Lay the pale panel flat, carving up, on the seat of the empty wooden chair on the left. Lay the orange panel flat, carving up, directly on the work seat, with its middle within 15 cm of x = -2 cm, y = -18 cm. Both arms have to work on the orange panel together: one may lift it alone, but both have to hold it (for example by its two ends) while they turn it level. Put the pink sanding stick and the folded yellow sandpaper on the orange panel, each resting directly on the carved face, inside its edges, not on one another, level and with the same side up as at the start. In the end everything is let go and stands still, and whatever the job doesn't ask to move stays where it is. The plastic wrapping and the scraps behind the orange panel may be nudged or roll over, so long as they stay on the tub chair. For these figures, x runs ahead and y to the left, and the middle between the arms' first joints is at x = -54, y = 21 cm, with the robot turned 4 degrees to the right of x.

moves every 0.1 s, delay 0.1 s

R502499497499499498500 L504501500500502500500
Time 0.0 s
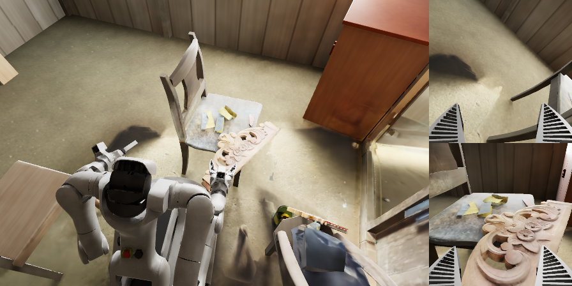C554 R513779419513538591599501485119e466732263 L381777442517557581582447520119e367762302

R504499493499499495500 L508502501500503500500
R508496485497496489495 L520504501500508499500e473494499
R511493480496494485495 L529505502500511499500e462492502
R511486476496490478495 L537511499499514499493
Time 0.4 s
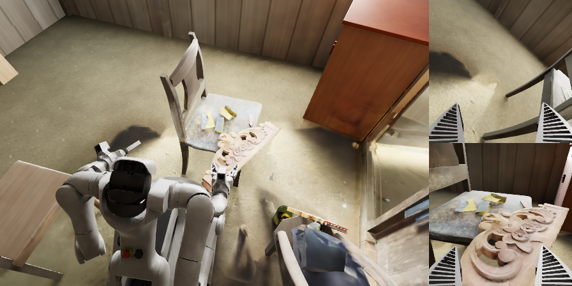C554 R517778414515539591599488489114e469726260 L389778442526556579583445512119e361762304

R510479475496488474500e519451478 L547513498498517498493
R515478475497488472500e516452482 L554514496498518496494e466500521
R521480476498489471500 L557512495498518494500e466498521
R535495474496494473494 L555514493497515491500
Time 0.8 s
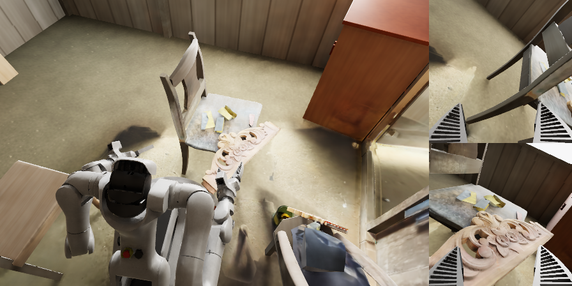C554 R524768405515536592586450505111e474713254 L410784440547556568580440494109e350762310

R546508473495499475494 L556512493497514489500
R548525475494501478494 L556511492496512487495e488503519
R545536478492501480500 L555511492495510485495e486501518
R540544486491500481500 L551513493493507484495
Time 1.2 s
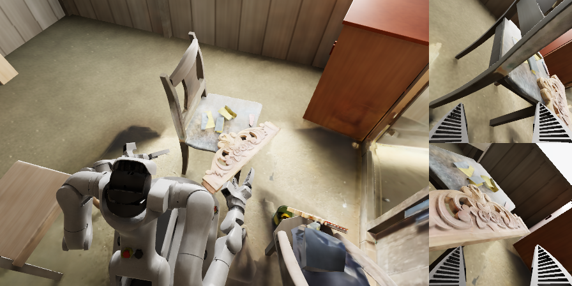C554 R542776395526538589565425512102e477712253 L434788436569548555564425484104e347764318

R537549491490500482500 L551512492492507483500
R534550495489500484495 L550509493492506482500e506510518
R533548498488500484495 L550509493492506482500e505509519
R529539499489500486494 L548510492491506483494
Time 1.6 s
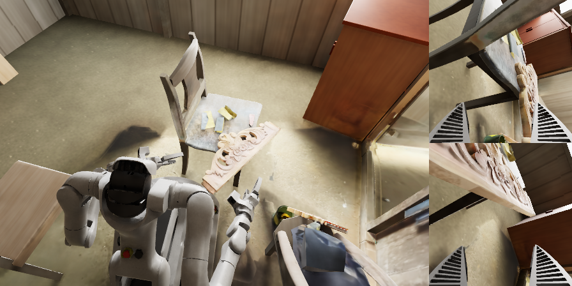C554 R556796392536544582545415526097e483722255 L456792432584534542542410489102e349767324

R526531499490501489500 L548509491491506484494
R518520499493501493496 L547507490492507484495
R512512499496501496500 L546505488492508484500
R505506499 L538505489493507488500
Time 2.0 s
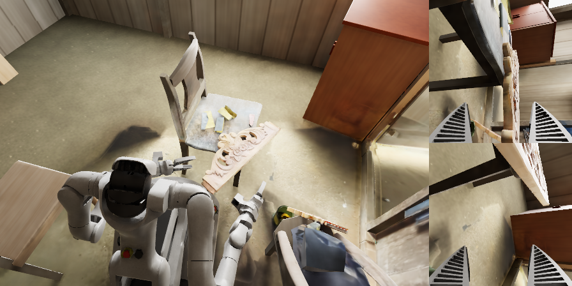C554 R564805391542548577535413535091e487728257 L476795426594517529519402497094e353771332

R501503500 L531504490495506491500e504505524
L521502493497504494495e498502519
L510504498499503497495
L504501501
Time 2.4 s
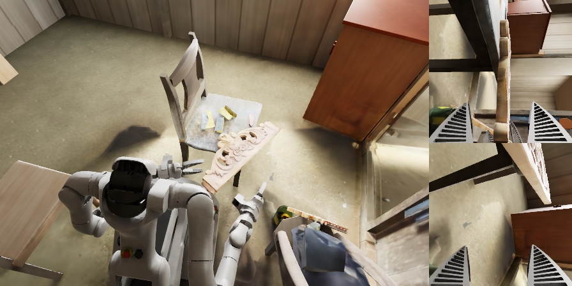C554 R564805391542548577535413535091e487729257 L485796422597509522509400502089e355773338

hold
hold
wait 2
L504501500
L508501501
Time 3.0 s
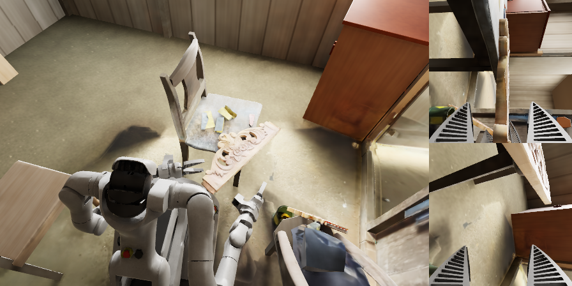C554 R564805391542548577535413535091e487729258 L486796423597509521509400501089e356774341

L516501505
L523501508499500500500
L527500510
L529500511500501500500
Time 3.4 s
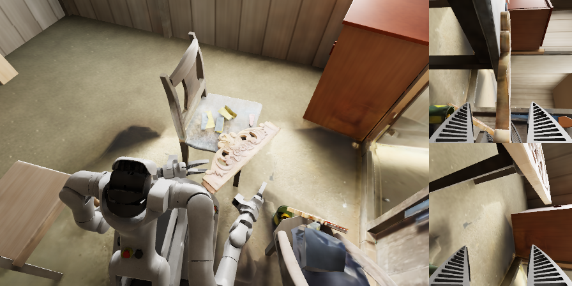C554 R564805391542548577535413535091e487729258 L494797424598509520509400502089e360775344

L530500512
L530500512501501500500
L529500511500501500491
L527499512500501500491
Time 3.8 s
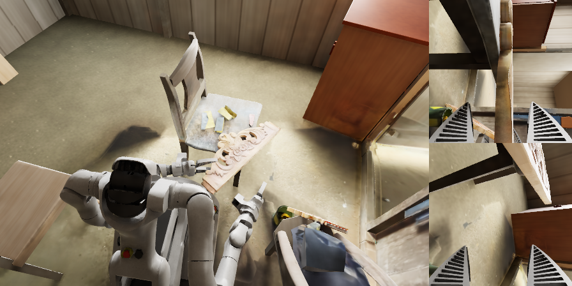C554 R564805391542548577535413535091e487729258 L508798427598510517509400502081e368776352

L523499510500500500490
L519499509
L513500506
L508499505
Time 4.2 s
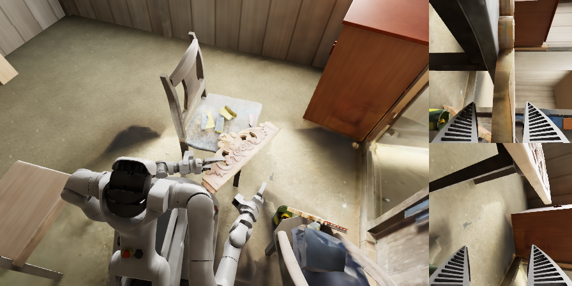C554 R564806391542548577535413535091e487729258 L514798429598510517510400502074e372777356

L504499504500500500460
L502499503500500500460
L501499502500500500460
L500500501500500500463
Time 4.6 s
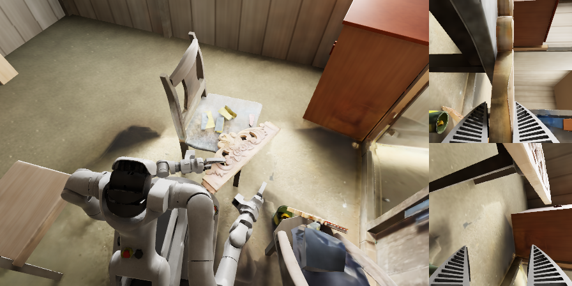C554 R564806391542548577535413535091e487729258 L515798429598510517509400502038e373777358

L500500501500500500464
L500500500500500500464
hold
L501498500502501501490
L502496500504501502490
L503490500509503504490
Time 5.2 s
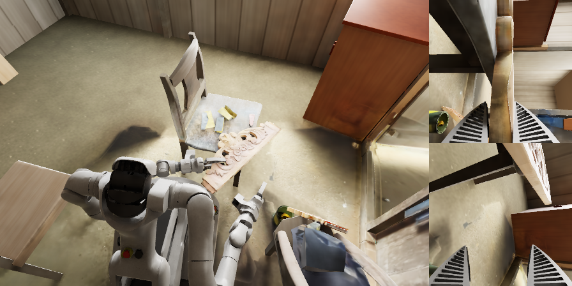C554 R564806391542548577535413535091e487729258 L515797430598511516511401500038e373776359

L504485500513505506490
L502473500518505506490
L500464500522504505490
L492453495520500499466
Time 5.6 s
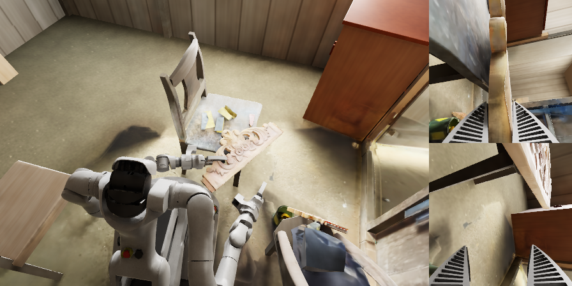C554 R564806391542548577535413535091e487729258 L516792430597518514521405476036e371776360

L487437492516497490466
L480434485509494484466
L474437483505493481490
L467441482503492480490
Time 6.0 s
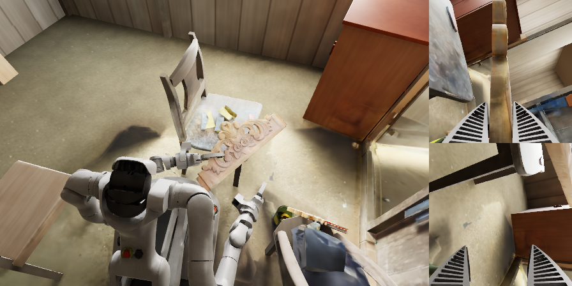C554 R564806391542548577535413535091e487729258 L509770425598500522508408462036e364775350

L464443482502492481490
L460445481502493482490
L458446481503493482490
L455447482505493483490
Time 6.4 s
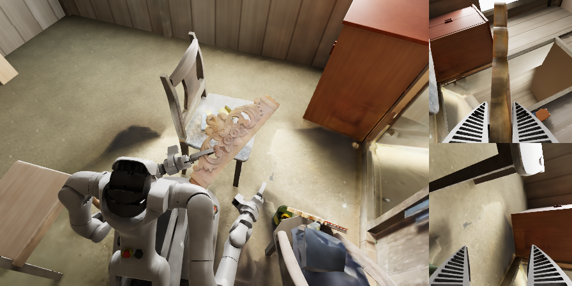C554 R564806391542548577535413535091e487729258 L494750419592477531491409459036e357772331

L453448482506493484490
L451449483507493486490
L451449482507494487490
L449451484508493487490e490478464
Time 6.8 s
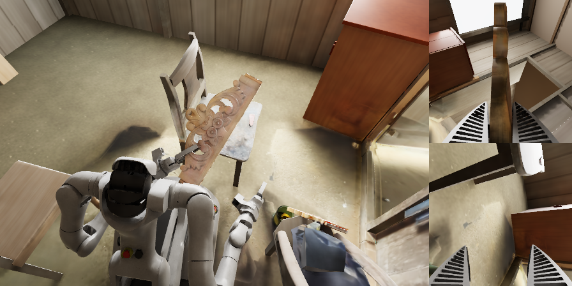C554 R564806391542548577535413535091e487729258 L474730412582456536478417448036e350764315

L447451485508492487490e493478465
L445453488508491487490
L443455489507491488490
L439460492504490487490
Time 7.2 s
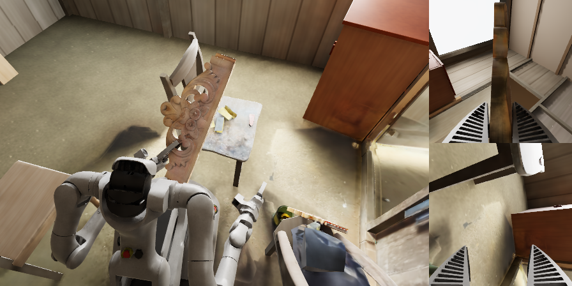C554 R564806391542548577535413535091e487729258 L456716408572443539474425439036e347755303

L436465494502489486490
L435475498498487486490
L434482501494487487490
L434492504491486488490
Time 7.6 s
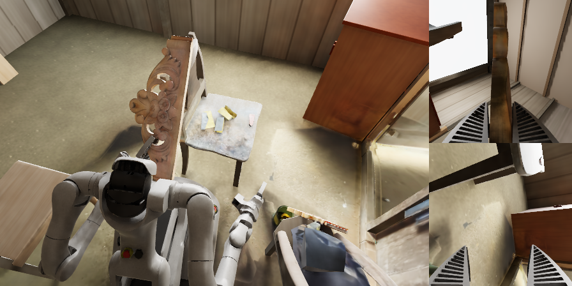C554 R564806391542548577535413535091e487729258 L431707408554433551472428436036e347743290

L435498505490486489490e513458465
R502501500499500499500 L435506506489486490490
R503503500498499497500 L436510505489486491490
R505506499496498495500 L439517503488486493490
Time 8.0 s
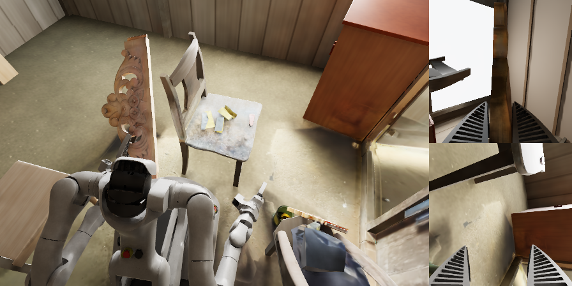C554 R565806391543548576533413536091e488730258 L406710411533437570473422443036e351727279

R508508499493498493500 L440522502487486495490
R512511499490497490495 L442528499486487497490
R515512500489497488495 L444531497486487497490
R517515499488497488500 L445534494487487498490e515468489
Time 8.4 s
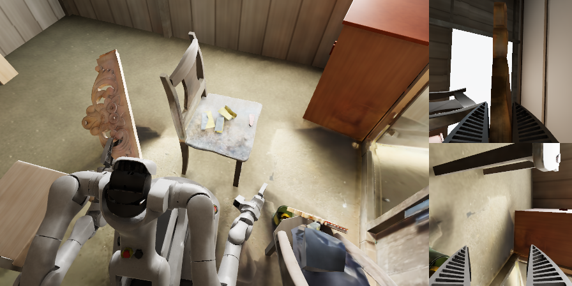C554 R569811390547552571520415549086e492732259 L384722411516452586478413455036e354712272

R518515499488498488500 L445536492488488499490e514473491
R519516499488499488500 L446537489488488499490
R520516498488501488500 L448536487489488499490
R522517497488503488496 L448536484490488500490
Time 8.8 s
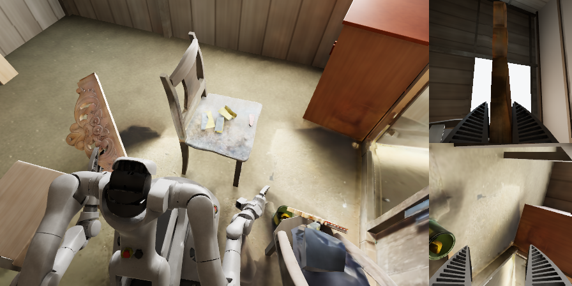C554 R576818388555556562505424564086e497737263 L363739408500468595483406469036e358703270

R524517497489504488500 L447535482492488501490
R526516496490506490500 L447535481493487501490
R526517495490509491500 L447535480493487501490
R525517496491511492500 L448534479494487502490e499507501
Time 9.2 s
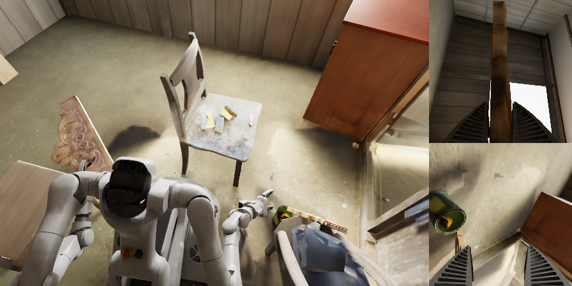C554 R586826384568556547500436576082e499748270 L342755401484481597488403479036e360702269

R525517497492513494500 L449534478495486503490e498512502
R524517496493515495495 L451534477497486504490
R521518497493515496495 L452533477498485504490
R519518497493515498500 L454533478498485505490
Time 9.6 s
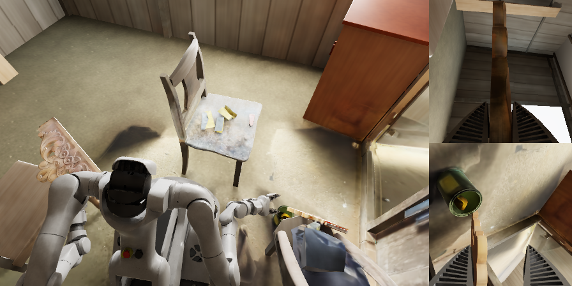C554 R596835381580555522513447584076e499762286 L321775390464490593496401487036e361710270

R518516497493516498500 L456533478499484505490
R514512498495514499500 L466529482500486505490
R510510500496511500500 L474524486501488505490e499531509
R507506500497507500500 L484513492502492505490e494521508
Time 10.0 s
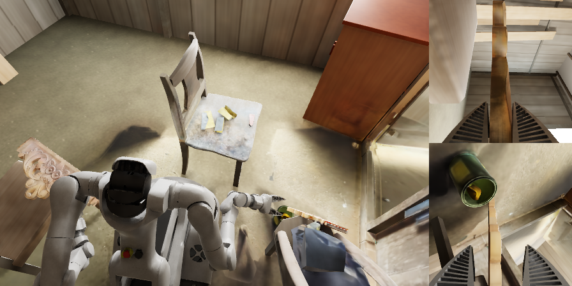C554 R601839378584555504526453584076e497770299 L309788383450490586503400490036e364719272

R504504500498504500500e486509520 L491506497501496504490
R501502500e486505511 L497497500502498503490
R498503500 L498494500
L499492500
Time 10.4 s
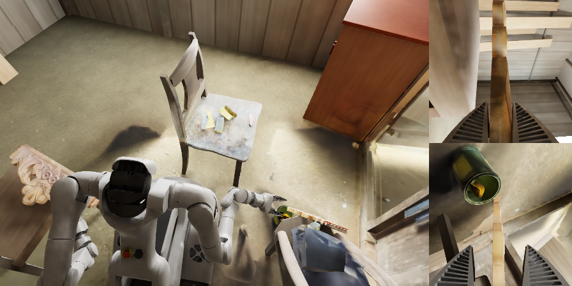C554 R602840378584555500529455584076e494772305 L307791382447490584505401491036e363724273

L499492500
L499492500
L499491500
L499494501
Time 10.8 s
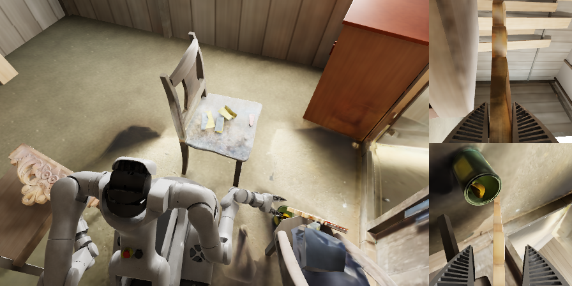C554 R602841378584555500529455584076e494773305 L307790382447488584506401490036e363724273

L500496501
L500497500
L500498500
hold
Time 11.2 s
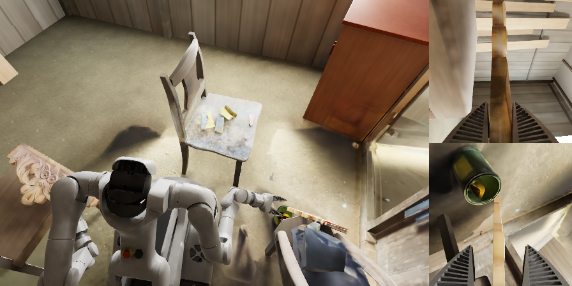C554 R602840378584555500529455584076e494773305 L307789382446488584506401489036e363724273

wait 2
R504503500 L500501501
R507505500 L500502500
R514511499 L500506500499500499490
R521515500501500500500e499504512 L500510500498500498490e492500502
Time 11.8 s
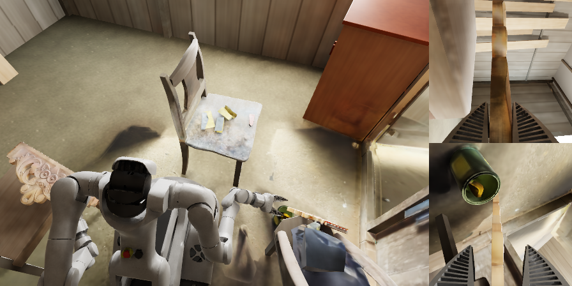C554 R605842379584555501529454584076e495773307 L307789382446487584507401489036e363724274

R526517500e501504515 L500514500498500497490e491502503
R523522499501500501500 L499516499498500497490
R524520500501500501492 L499516498498500497490
R525518500501500501492 L500517500498500497490
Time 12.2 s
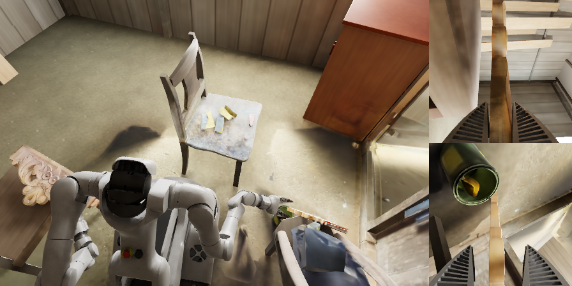C554 R615849379584554502529453583072e496774312 L307794382447491584504400492036e361725274

R521514500501500501493 L501517500498500497490
R518512500 L501516500498500497490
R512509500 L501513500499500497490
R507506499 L500511500
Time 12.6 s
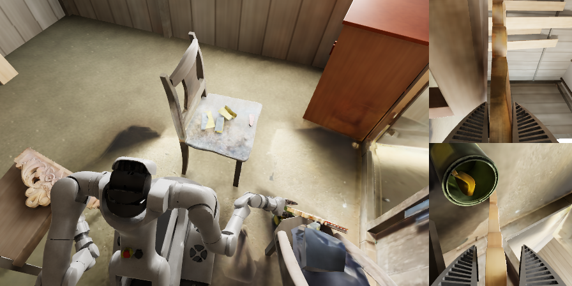C554 R622853379584555503529452583065e499775316 L307799382447493584502400494036e360727275

R503503499 L500509500
R501502499 L500506500499500498490
R500502499500500500460 L500503500499500498540
R501502499500500500460 L500503500499499499540
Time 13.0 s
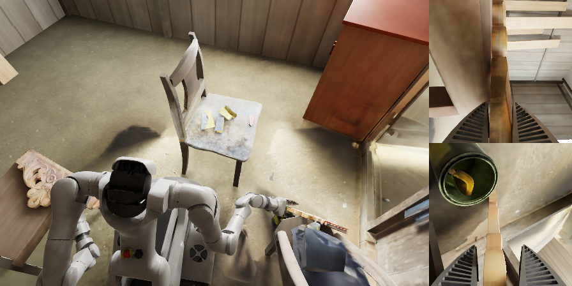C554 R623854379584555503528452583046e500775317 L307800383447494584501400494039e360728276

R500501499500500500460 L500504499500499499540
R500500500500500500464 L500508498499500498519
R500500500500500500464 L501507498499500498510
R500500500500500500464 L500505499
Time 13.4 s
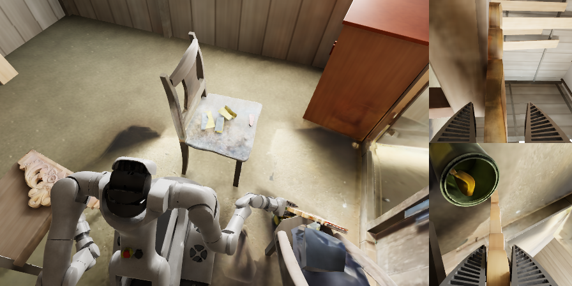C554 R623854379583555503529452583038e500775317 L307800383447494584501400493083e360728276

L500503499
hold
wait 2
R501498499 L502501498
R502496498 L504502496500502500500
